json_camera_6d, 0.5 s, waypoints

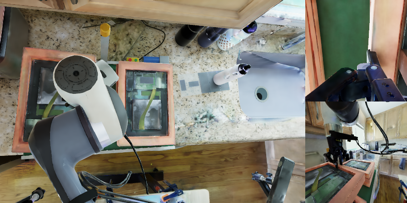R -208 0 664, -24 14 96, -97 -6 -24, 25. Camera 934, 24 -13 -96
{"arm": {"position": [-0.208, 0.000, 0.664], "rotation": [-0.019, 0.988, -0.153, -0.970, -0.055, -0.236], "gripper": 0.025}}

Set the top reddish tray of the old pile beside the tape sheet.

{"arm": {"position": [-0.020, 0.088, 0.688], "rotation": [-0.445, 0.864, -0.236, -0.861, -0.485, -0.152], "gripper": 0.000}}
